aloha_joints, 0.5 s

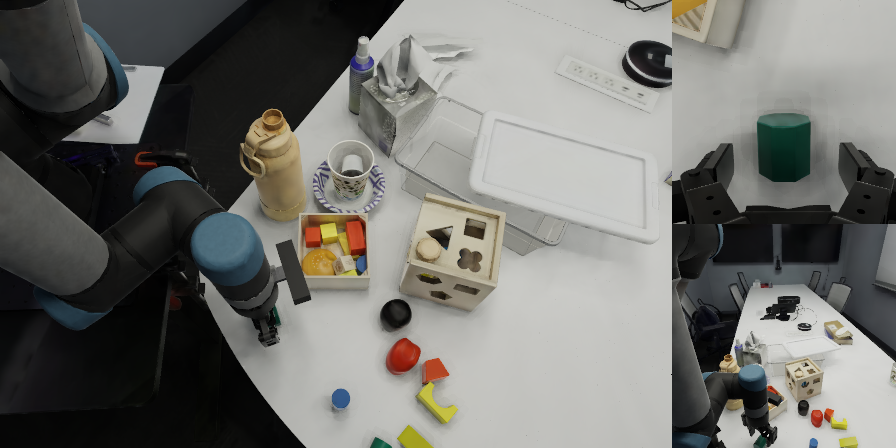R joints -227 -54 144 -180 -90 -63, 336 -165 55, 1 0 -100, 27 -96 0, 66. Camera 446 -373 791, 3 45 -89, 100 -7 0
[-3.967, -0.944, 2.520, -3.150, -1.570, -1.094, 0.78]

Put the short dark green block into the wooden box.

[-3.969, -0.860, 2.512, -3.226, -1.570, -1.100, 0.78]
